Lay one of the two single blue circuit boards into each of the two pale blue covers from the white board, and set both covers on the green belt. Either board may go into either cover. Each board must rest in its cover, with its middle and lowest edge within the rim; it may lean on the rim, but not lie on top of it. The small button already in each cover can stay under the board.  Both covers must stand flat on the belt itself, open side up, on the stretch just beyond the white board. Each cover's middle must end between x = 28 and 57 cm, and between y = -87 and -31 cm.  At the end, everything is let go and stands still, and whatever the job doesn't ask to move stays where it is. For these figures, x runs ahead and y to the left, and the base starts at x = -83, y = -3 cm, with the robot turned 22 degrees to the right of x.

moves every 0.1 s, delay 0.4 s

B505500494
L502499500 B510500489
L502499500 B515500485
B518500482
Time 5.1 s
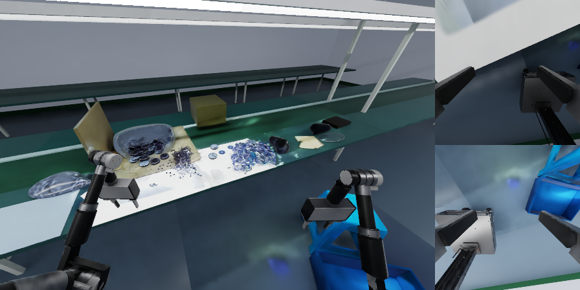C535 R603665328501600497600499500082e614650266 L395659350500600500600500499082e389643284 E500536

B520500480
B520500480
B520499480
B520499480
B520499480
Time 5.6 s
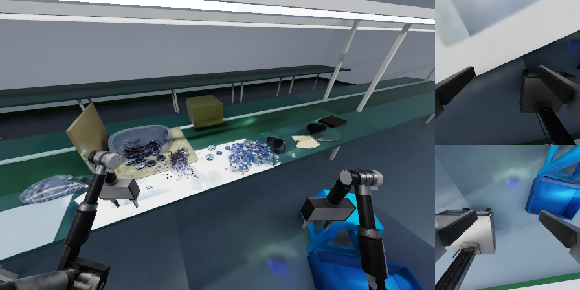C535 R602660325501600497600499500082e613646263 L394655346500600500600500499082e388638280 E500536

B520499480
B520499480
B520499480
B520499480
B520499480
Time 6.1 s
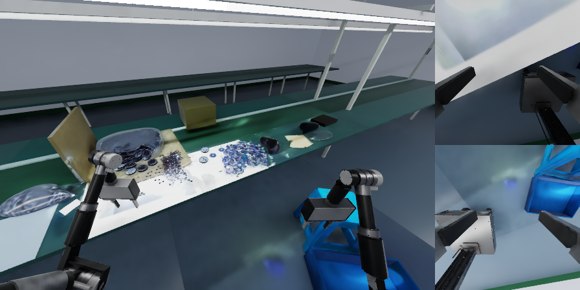C536 R604666328501600497600499499082e615652266 L396661351500600500600500498082e390644285 E500536

B520498480
B519498480
B519498480
B519499480
B520499480
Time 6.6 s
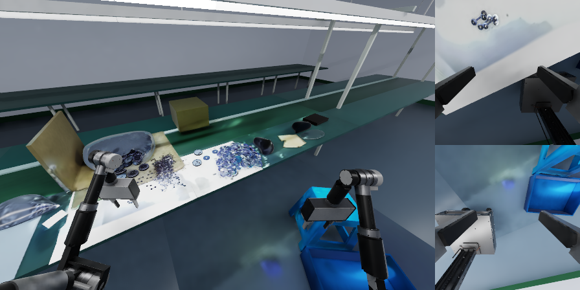C536 R603668326501600497600499500082e614654265 L395663347500600500600500499082e389646281 E500536

B520499480
B520499480
B520499480
B520499480
B520499479
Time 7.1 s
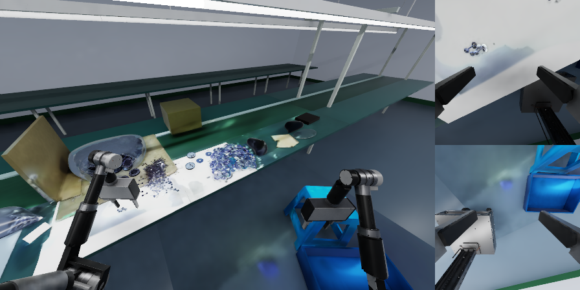C535 R604665330501600497600499500082e615651268 L396660351500600500600500499082e390643285 E500536

B520499480
B520499480
B520499480
B520499480
B520499480
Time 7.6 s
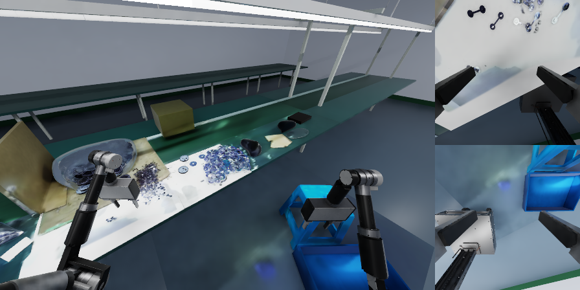C536 R601666327501600497600499498082e611652265 L393661352500600500600500497082e386644286 E500536

B520499480
B520499480
B520499480
B520499480
B520499480
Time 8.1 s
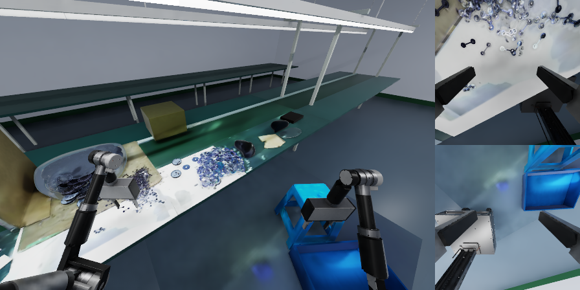C536 R602666329501600497600499499082e612651267 L394660352500600500600500498082e387644286 E500536

B520499479
B520499479
B520499480
B520499480
B520499480
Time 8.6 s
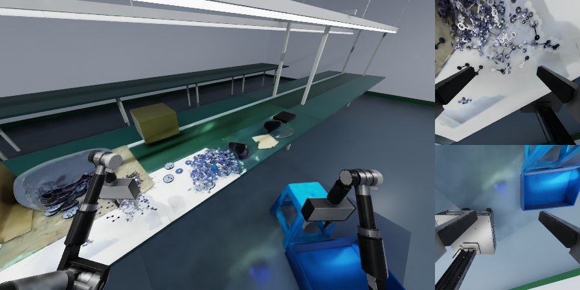C535 R604664328501600497600499499082e615649266 L396658351500600500600500498082e389642285 E500536

B520499480
B520499480
B520499480
B520499480
B520499480
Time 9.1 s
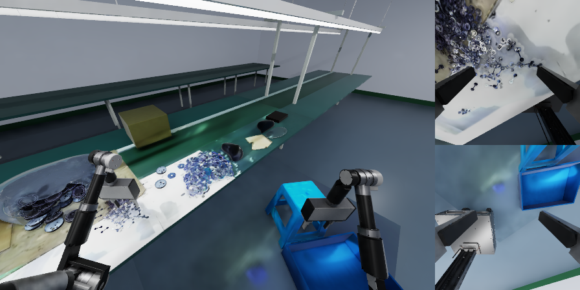C536 R601663329501600497600499501082e613648267 L393657349500600500600500500082e387641283 E500536

B520499480
B520499480
B520500480
B520500480
B520500480
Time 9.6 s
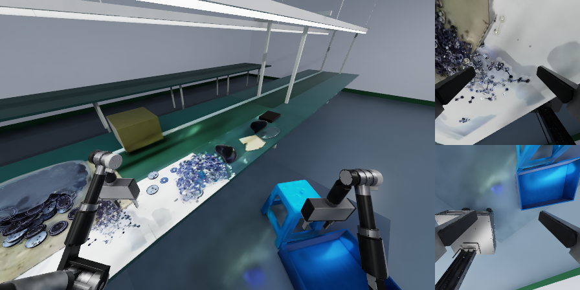C535 R603663330501600497600499501082e614649269 L394658350500600500600500500082e389641284 E500536

B520499480
B520499480
B520499480
B520499480
B520499480
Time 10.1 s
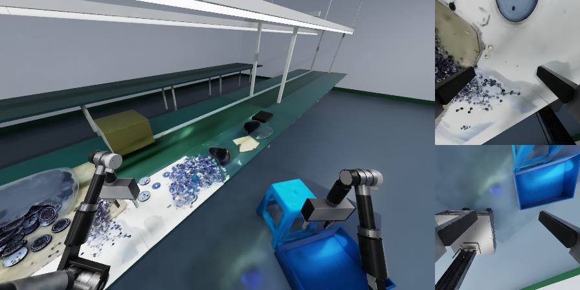C535 R602665327501600497600499499082e613650266 L394660351500600500600500498082e387643284 E500536

B520499480
B520500480
B520500480
B519500480
B515500485
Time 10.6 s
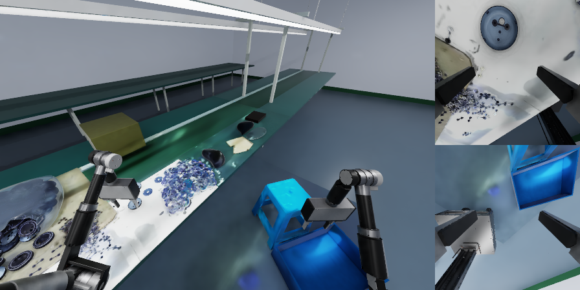C536 R601666329501600497600499500082e612652267 L393661351500600500600500499082e386644285 E500536

B510500491
B505500495
hold
hold
hold
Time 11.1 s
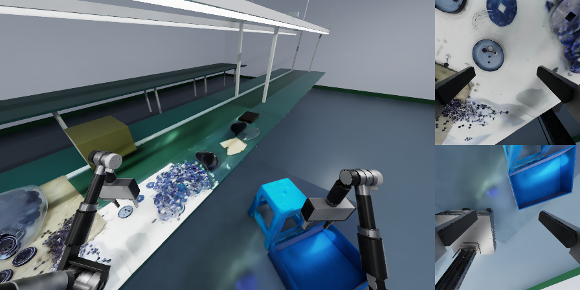C535 R602665329501600497600499500082e613650267 L394659351500600500600500499082e388643285 E500536

L499502508500512500484
L498504515500524500484
L495508526499532501495
L494511537499538501500
L493512535500537501500
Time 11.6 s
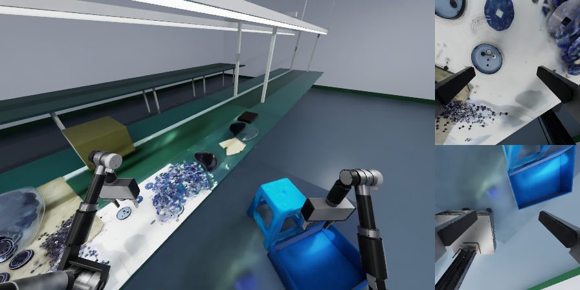C536 R598667328501600497600499500082e609653266 L390662350500600500600500499082e384646283 E500536

L493513530500535501500
L495514518499525501500
L496513509499515501500
L499506504500507500500
hold
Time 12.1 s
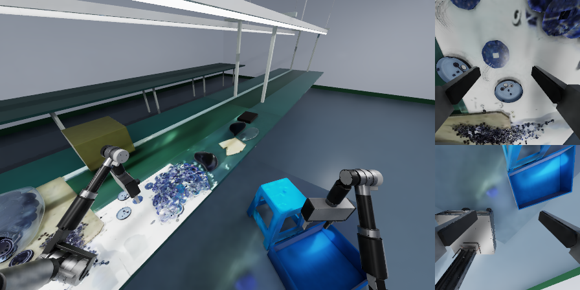C536 R598667328501600497600499500082e609653266 L389668366501600500575499434068e369637291 E500536

hold
hold
L500507501
L499514501
L499513499
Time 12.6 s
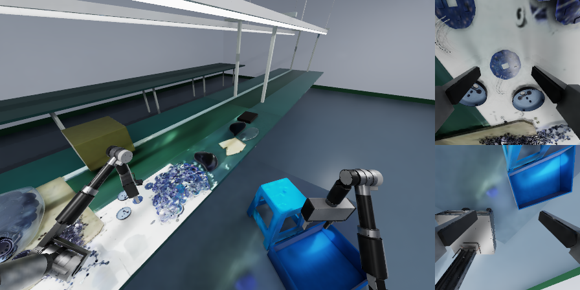C536 R598667328501600497600499500082e609653266 L387672370500600499560499420068e365633293 E500536

L500511499
L500508500
L500505500
L500503500
hold
hold
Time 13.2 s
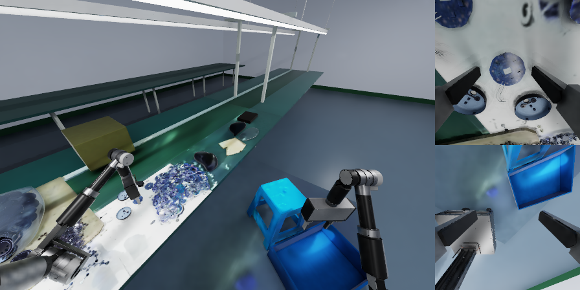C536 R598667328501600497600499500082e609653266 L387677371500600500561500421068e365634292 E500536

hold
L499502499
L497504498
L498503498500500500462
L499500499500500500462
L500500500500500500478
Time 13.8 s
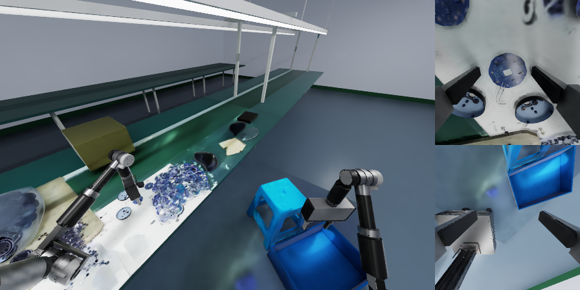C536 R598667328501600497600499500082e609653266 L387678371500600500561500420068e365635291 E500536

L500501500500500500478
L500501500500500500478
L500490498
L499480497
L492478481
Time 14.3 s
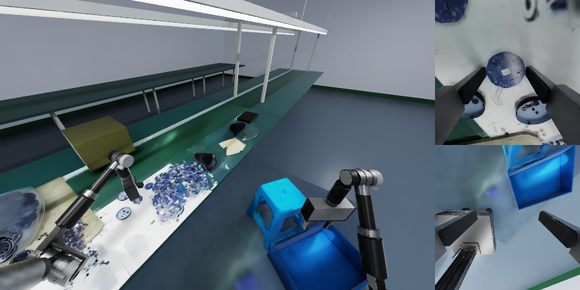C536 R598667328501600497600499500082e609653266 L387678371500600500561500420052e364635290 E500536

L486478464
L485491462
L486503465
L491509476
L495512487
L498507494
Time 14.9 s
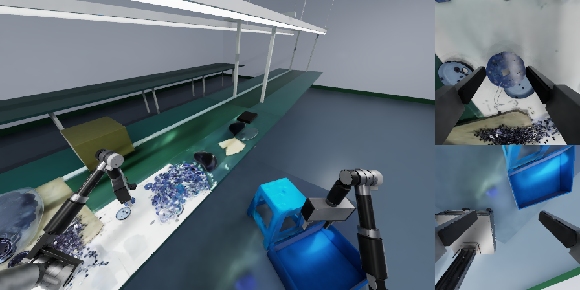C536 R598667328501600497600499500082e609653266 L383670360500600499560500420052e361637286 E500536

L499502498
hold
hold
hold
hold
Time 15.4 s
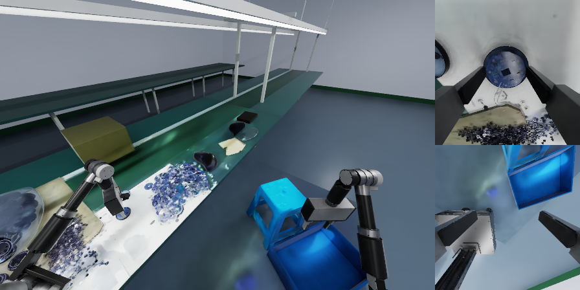C536 R598667328501600497600499500082e609653266 L379674350500600499560499420052e357641276 E500536

L500505500
L500509499
L500505498500500500532
L500501499500500500532
L500500500500500500513
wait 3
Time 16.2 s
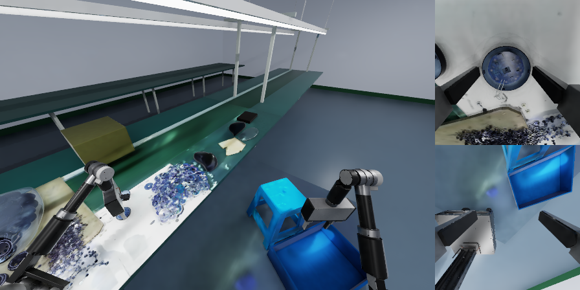C536 R598667328501600497600499500082e609653266 L379675350500600499561500420076e357642275 E500536

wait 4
L500506500
L499511499
L499507499500500500463
L500502500500500500463
L500500500500500500483
L500500500500500500483
L500500500500500500483
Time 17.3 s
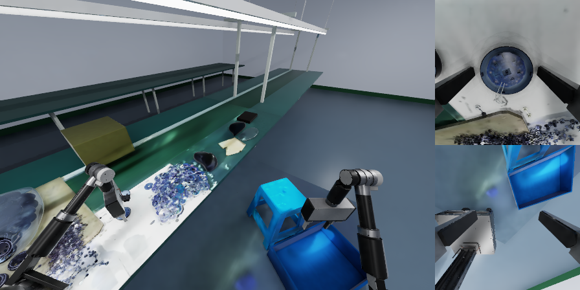C536 R598667328501600497600499500082e609653266 L379677350500600500561500420074e357642274 E500536

L499489502
L497479505
L487480526
L476484545
L471490552
L470496555
L470497555
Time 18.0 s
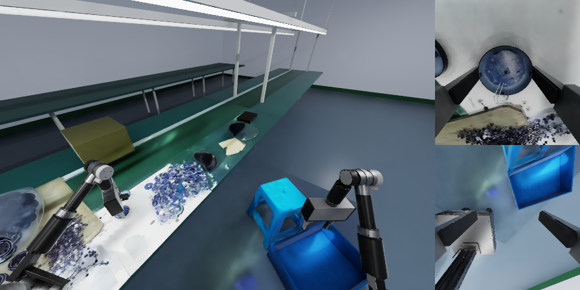C536 R598667328501600497600499500082e609653266 L378674352500600499560499420064e356639278 E500536

L470497554
L471499553
L471502552
L480510537
L489517522
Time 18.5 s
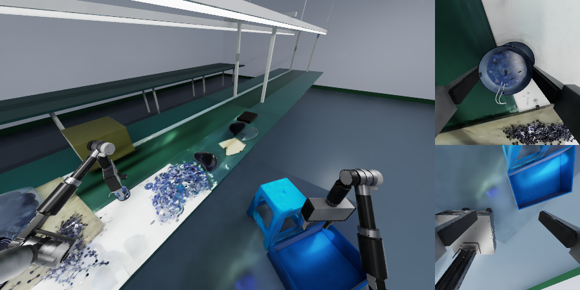C536 R598667328501600497600499500082e609653266 L362671381500600499560499420064e355623297 E500536

L496517510
L499513503
L500511501
L501508500
L501504500
